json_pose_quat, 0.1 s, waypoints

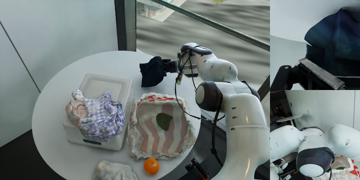R 810 -248 87, 71 58 -40, -63 78 2, 88. Camera 60 336 969, 56 -33 -76, -51 -86 0
{"arm": {"position": [0.810, -0.248, 0.087], "rotation": [0.512, -0.274, 0.792, 0.189], "gripper": 0.088}}

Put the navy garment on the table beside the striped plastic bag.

{"arm": {"position": [0.779, -0.261, 0.049], "rotation": [0.476, -0.295, 0.810, 0.172]}}
